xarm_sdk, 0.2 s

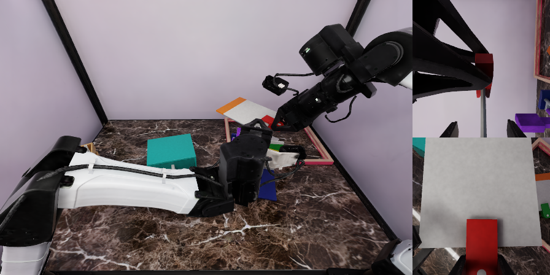R 292 -188 302, 40 37 -84, 68 -73 0, 28. L 274 -127 295, 94 -34 2, 1 -1 -100, 46. Camera -89 1 581, 76 1 -65, 0 -100 -1
right.set_servo_cartesian([292.0, -187.8, 301.5, 179.7, -33.2, 43.0])
right.set_gripper_position(258)
left.set_servo_cartesian([274.0, -126.6, 295.5, -89.1, -0.5, -109.6])
left.set_gripper_position(434)

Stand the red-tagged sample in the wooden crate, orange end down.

right.set_servo_cartesian([292.0, -187.9, 301.5, 179.8, -33.1, 43.0])
right.set_gripper_position(0)
left.set_servo_cartesian([280.2, -131.8, 294.9, -89.5, -0.1, -110.2])
